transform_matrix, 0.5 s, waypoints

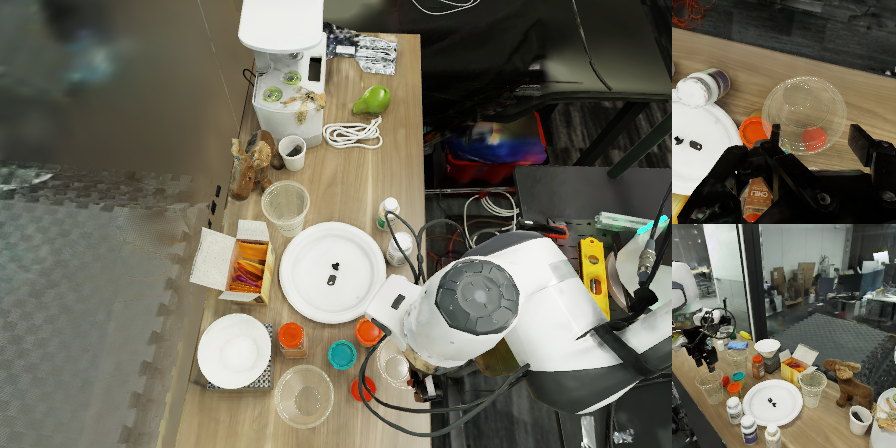R 464 195 149, 1 -1 -100, -21 98 -2, 61. Camera 571 318 854, 3 -45 -89, -100 -7 0
matrix: -0.978 -0.207 0.014 0.464 -0.208 0.978 -0.013 0.195 -0.011 -0.015 -1.000 0.149; gripper: 0.061

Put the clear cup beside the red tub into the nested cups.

matrix: -0.982 -0.190 0.002 0.464 -0.190 0.982 0.001 0.190 -0.002 0.000 -1.000 0.131
